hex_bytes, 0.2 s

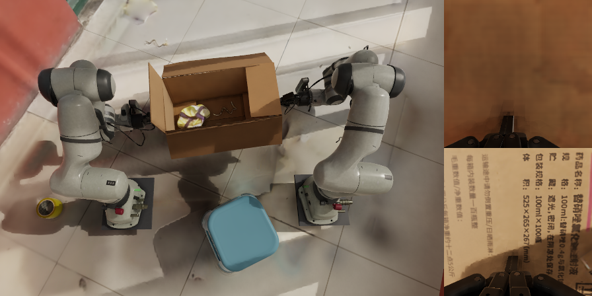R 263 1205 608, -100 -1 -8, -1 100 -1, 0. L -290 1203 516, 99 -1 12, -1 -100 0, 0. Camera 1335, -1 96 29, 100 1 0

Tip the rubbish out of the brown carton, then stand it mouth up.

7F980183F800800800FFD7FE7F983D800800800FFD
